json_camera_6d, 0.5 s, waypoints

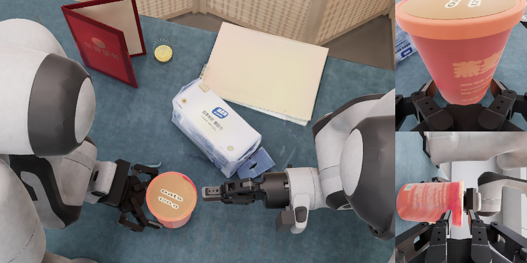R 29 130 899, -100 6 1, -4 -38 -92, 26. L -78 170 992, 83 37 42, -21 90 -37, 82. Camera 1005, 0 -38 -92
{"right": {"position": [0.029, 0.130, 0.899], "rotation": [0.052, 0.922, -0.383, -0.037, -0.381, -0.924], "gripper": 0.026}, "left": {"position": [-0.078, 0.170, 0.992], "rotation": [0.516, -0.220, -0.828, -0.213, 0.903, -0.372], "gripper": 0.082}}

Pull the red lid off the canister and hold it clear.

{"right": {"position": [0.016, 0.133, 0.899], "rotation": [0.053, 0.921, -0.387, -0.056, -0.384, -0.922], "gripper": 0.026}, "left": {"position": [-0.078, 0.170, 0.992], "rotation": [0.516, -0.220, -0.828, -0.213, 0.903, -0.373], "gripper": 0.060}}
